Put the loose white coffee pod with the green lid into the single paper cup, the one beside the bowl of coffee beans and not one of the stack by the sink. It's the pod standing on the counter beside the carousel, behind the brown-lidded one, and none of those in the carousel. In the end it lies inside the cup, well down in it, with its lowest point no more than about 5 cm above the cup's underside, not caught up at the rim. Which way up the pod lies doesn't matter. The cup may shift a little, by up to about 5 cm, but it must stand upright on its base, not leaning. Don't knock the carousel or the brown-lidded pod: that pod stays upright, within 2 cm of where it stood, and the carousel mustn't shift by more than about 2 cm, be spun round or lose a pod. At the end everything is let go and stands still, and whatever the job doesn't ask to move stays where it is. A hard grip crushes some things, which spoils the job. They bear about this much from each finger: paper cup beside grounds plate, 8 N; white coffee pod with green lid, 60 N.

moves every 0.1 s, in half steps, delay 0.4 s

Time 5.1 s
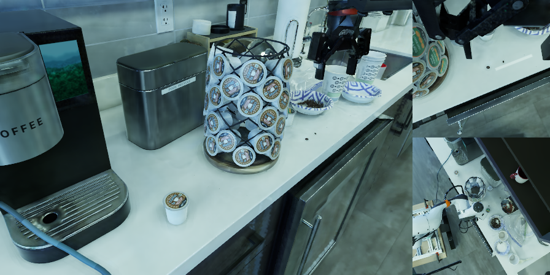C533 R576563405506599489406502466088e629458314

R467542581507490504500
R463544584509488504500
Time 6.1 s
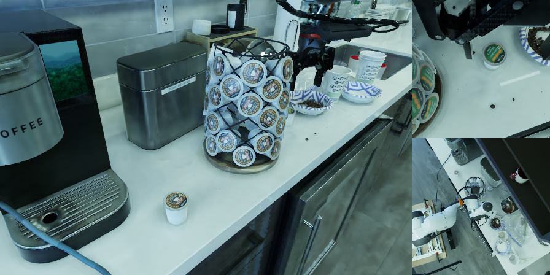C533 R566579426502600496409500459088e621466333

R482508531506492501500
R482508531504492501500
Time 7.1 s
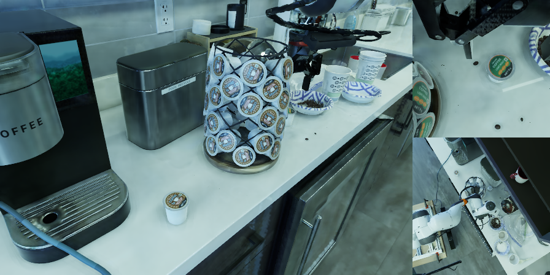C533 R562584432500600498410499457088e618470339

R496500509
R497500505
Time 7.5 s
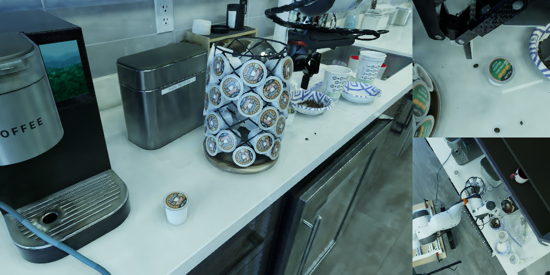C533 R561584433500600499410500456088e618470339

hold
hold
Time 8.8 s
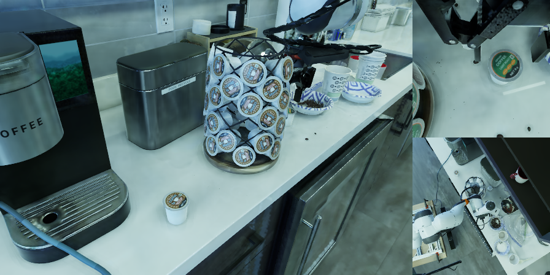C533 R560593434499600500411499455068e616473343

R512522492
R512518492
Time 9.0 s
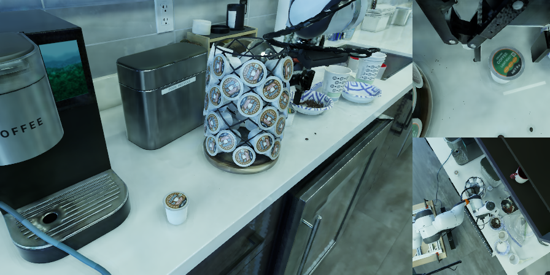C533 R560595434499600500411499455068e616474343

R512512492
R511506494
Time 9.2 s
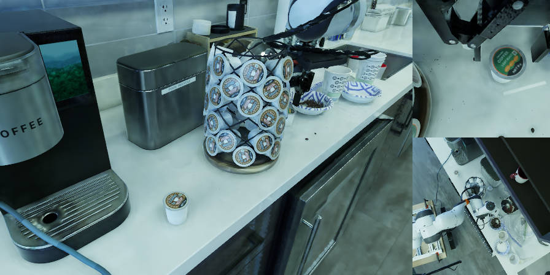C533 R560596434499600500411499455068e616474344

R511502494
R511502494
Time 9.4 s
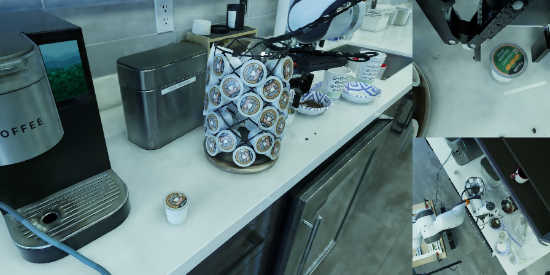C533 R560598434499600500411499455068e616475344

R509500494
R507496495
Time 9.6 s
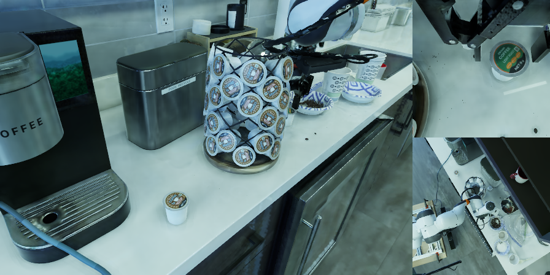C533 R560599434499600500411499454068e616475345

R505494497
R503492496
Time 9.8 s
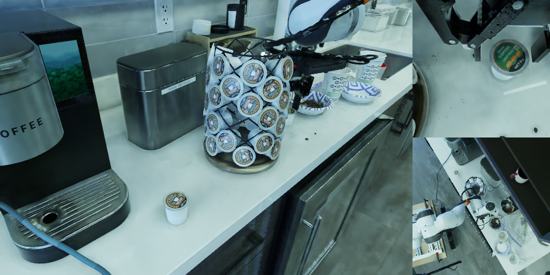C533 R560599434499600500411499455068e616475345

R503492496
R501494496
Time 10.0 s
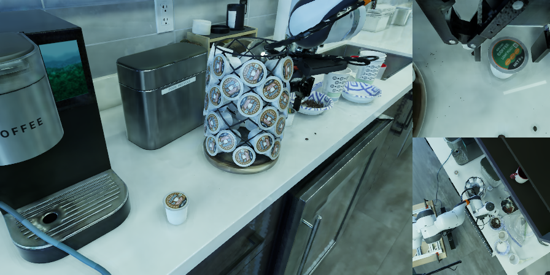C533 R561600433499600500411499455068e616475345

hold
hold
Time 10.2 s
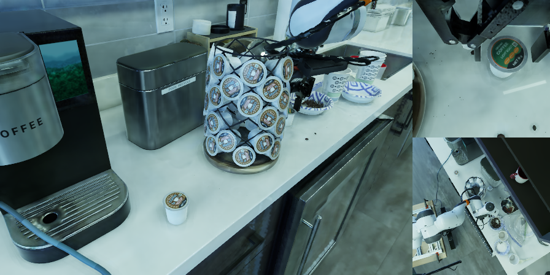C533 R561600433499600500411499455068e616475345

hold
hold
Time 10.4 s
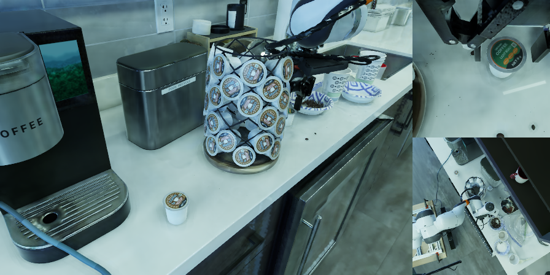C533 R561599433499600500411499455068e616474344

hold
hold
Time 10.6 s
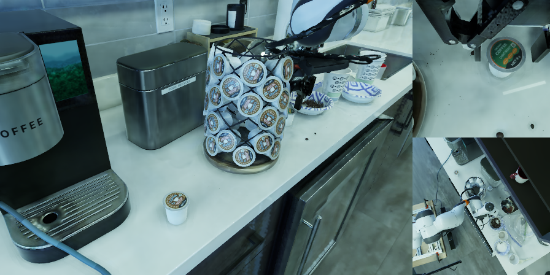C533 R562599433499600500411500455068e616474344

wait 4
R498502502500500498480
R498502502500500498480
R500502502498500500482
R500502502498500500492
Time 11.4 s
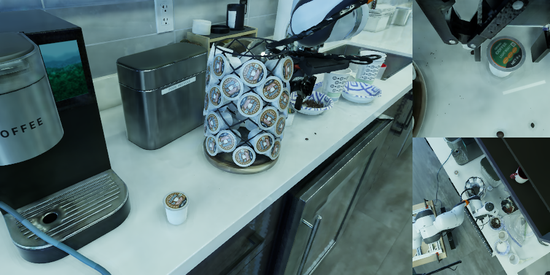C533 R562599433499600500411500455068e616474344

hold
hold
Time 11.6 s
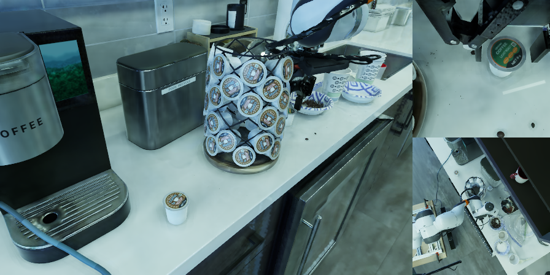C533 R562599433500600500411500455061e616474344

hold
hold
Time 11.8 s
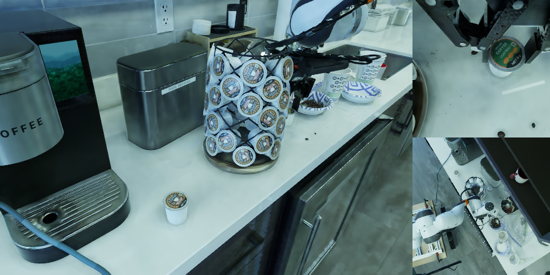C533 R561599433500600500411500455050e616474344

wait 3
R500480502
R500458502
R507420507
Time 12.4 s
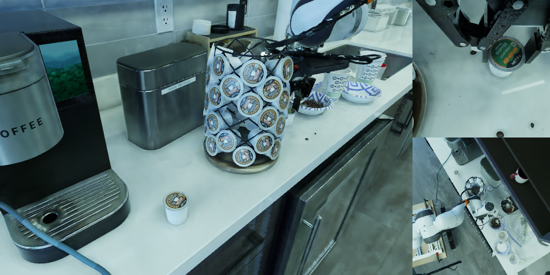C533 R562599433500600500410500455050e616474344

R516388513
R538364526
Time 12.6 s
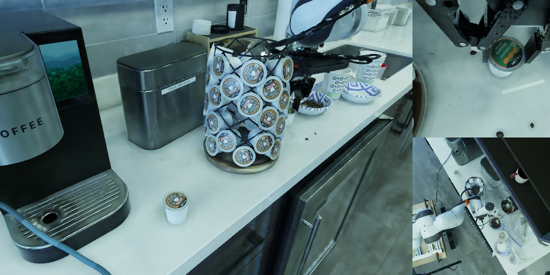C533 R562599433500600500410500455050e616474344

R556354538
R569378544
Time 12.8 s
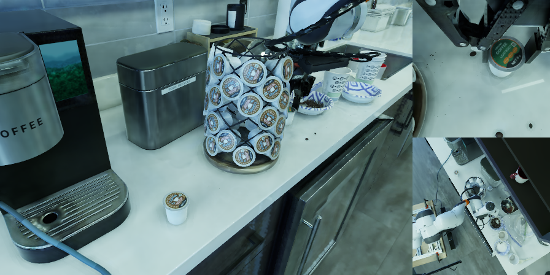C533 R562597434501600499410500456050e616474344

R570408547499496504500
R566432546499496506500
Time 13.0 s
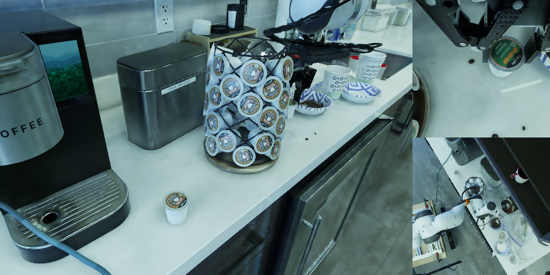C533 R562590435502600499410501456050e617473343

R543458531499494506500
R542468535499494506500
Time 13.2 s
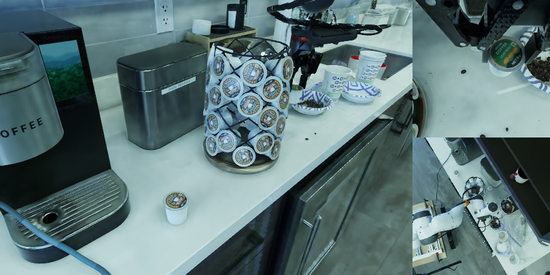C533 R567580439502600500410502457050e619471340

R545472540497494505500
R555472550497496505500
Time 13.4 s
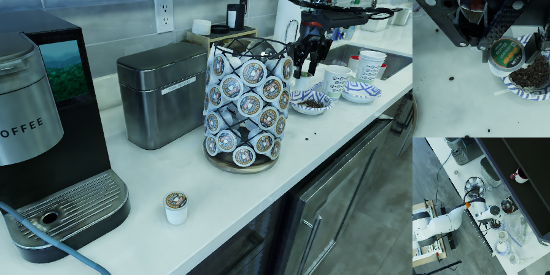C533 R573573443503600501410503457050e621470340

R544480544499496506500
R547484550499496506500
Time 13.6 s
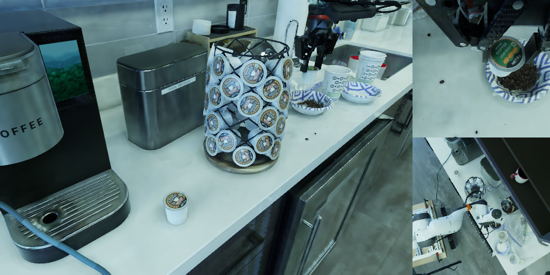C533 R577570447502600501410502457050e622470340

R548490555499496506500
R555490562499494506500
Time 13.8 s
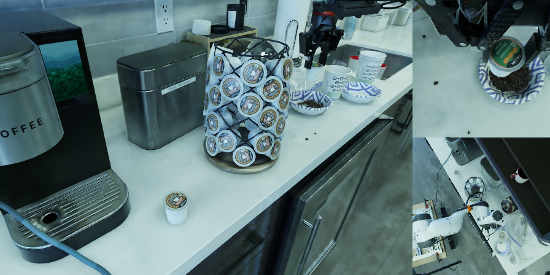C533 R581568449503600501410503457050e623470341

R543492551499494506500
R544494554498494508500
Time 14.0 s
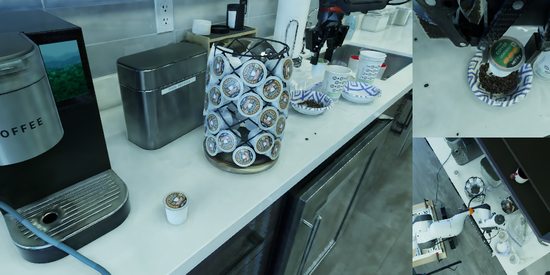C533 R586566453503600501410503457050e624471342

R548496557498496508500
R553496562498496508500
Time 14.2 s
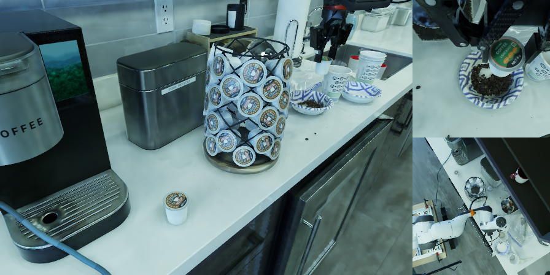C533 R590566456503600501410503457050e625472344

R544496554499496506500
R537498550499496506500
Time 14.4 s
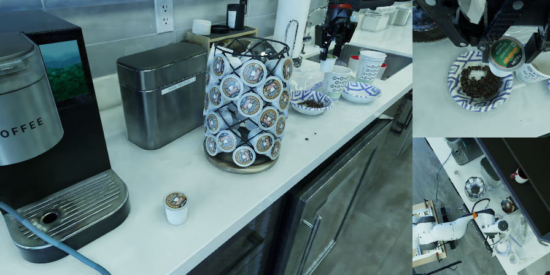C533 R595565460503600501410503457050e626473346

R528498544499494506500
R524498542499494506500
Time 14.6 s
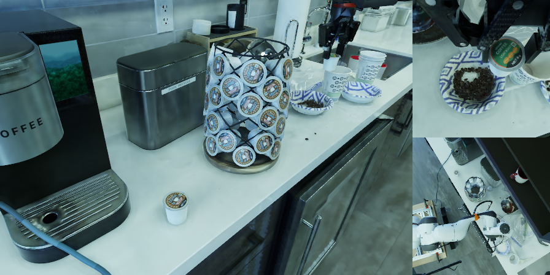C533 R599565464503600500410503457050e627475349

R521498537501494506500
R518498532500496508500
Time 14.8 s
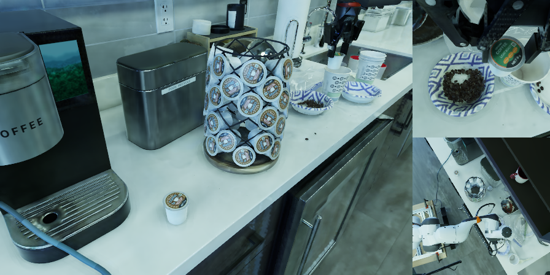C533 R603565467503600500410503457050e628477351

R515496527500496508500
R512496523500496508500
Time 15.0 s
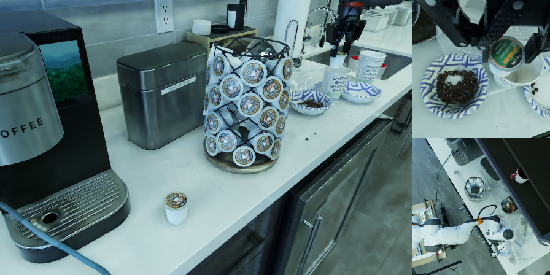C533 R606566470503600500410503457050e628479353

R510494522501496506500
R510494520501496506500
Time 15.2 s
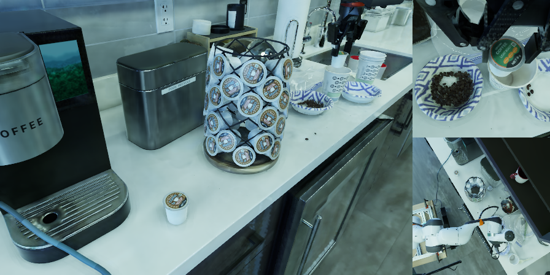C533 R608566472503600500410503457050e628481355

R510496520501496506500
R507496516501494506500
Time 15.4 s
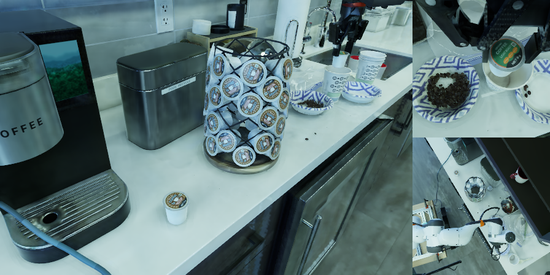C533 R610566474503600500410502457050e629482356

R504496513499494506500
R500494508499496506500
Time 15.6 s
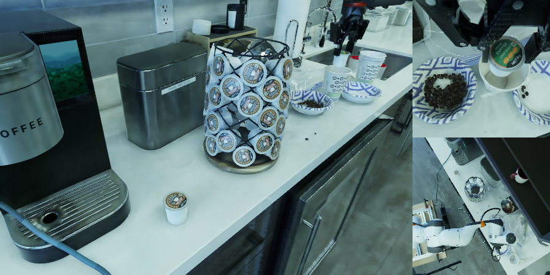C533 R611566475503600500410502457050e629483357

R496494507501496506500
R496494507501496506500
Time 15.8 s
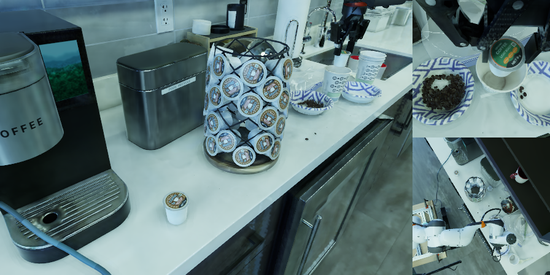C533 R612566476503600500410502457050e629483358

R497494505501496506500
R499494506501496506500
